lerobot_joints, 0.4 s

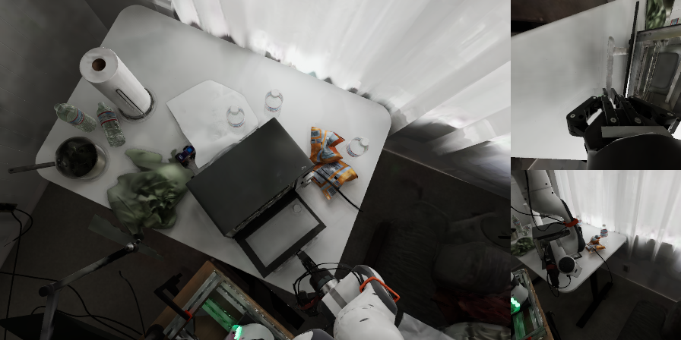R joints 10 20 -21 -156 91 126 -84, 322 76 37, 15 72 -67, 15 66 74, 15. Camera 308 264 1126, 13 10 -99, 64 -76 0
{"j1.pos": 10.4, "j2.pos": 20.4, "j3.pos": -20.8, "j4.pos": -156.5, "j5.pos": 90.6, "j6.pos": 126.2, "j7.pos": -84.1, "grip.pos": 17}

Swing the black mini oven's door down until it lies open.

{"j1.pos": 10.0, "j2.pos": 22.3, "j3.pos": -20.7, "j4.pos": -155.6, "j5.pos": 90.9, "j6.pos": 125.0, "j7.pos": -86.2, "grip.pos": 32}
